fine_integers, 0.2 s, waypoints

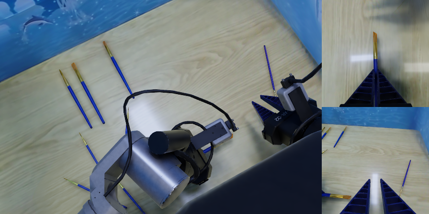R 267 -279 111, 81 12 -57, 14 -99 -1, 23. L 237 -126 36, 1 -52 -86, -100 -2 0, 8. Camera 149 30 874, 26 -14 -95, -48 -88 0
26741,-27921,11123,-27195,-1860,-14171,2272,23721,-12551,3569,19344,-19003,5362,764

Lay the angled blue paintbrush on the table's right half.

26740,-27916,11123,-27202,-1867,-14170,2188,23542,-12814,1814,19282,-19221,5279,0
